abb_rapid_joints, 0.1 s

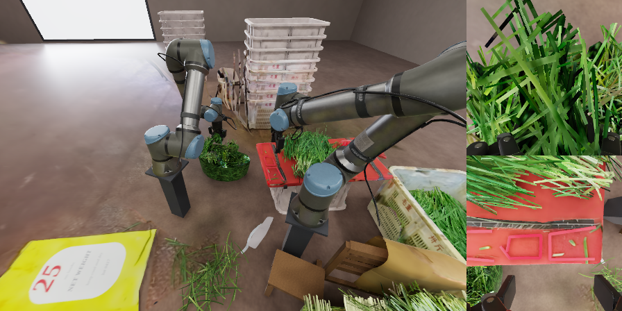R joints -27 -71 -140 -57 91 127, 254 -149 147, 0 0 -100, -90 -44 0, 88. L joints -80 -130 -121 -21 91 11, 510 318 -97, 0 0 -100, -2 -100 0, 67. Camera -533 -241 745, 70 29 -65, 38 -92 0
T_ROB_R: MoveAbsJ [-27.0,-71.2,-140.2,-56.9,90.7,126.7], vmax, fine, tool0;
T_ROB_R: g_MoveTo 87.5;
T_ROB_L: MoveAbsJ [-80.1,-129.6,-121.1,-20.7,91.2,11.1], vmax, fine, tool0;
T_ROB_L: g_MoveTo 66.7;

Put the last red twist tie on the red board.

T_ROB_L: MoveAbsJ [-80.1,-131.9,-120.7,-18.7,91.3,11.1], vmax, fine, tool0;
T_ROB_L: g_MoveTo 28.3;
